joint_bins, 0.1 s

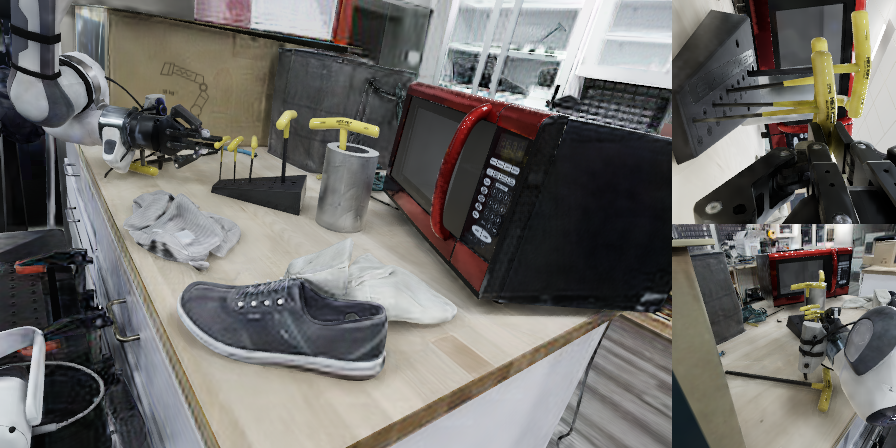R joints 25 27 26 -140 -94 77 -102, 462 143 106, 76 -65 3, -9 -6 99, 13. Camera 141 -653 306, 60 71 -37, 79 -59 17

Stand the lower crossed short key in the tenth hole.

128 128 128 128 128 128 128 1
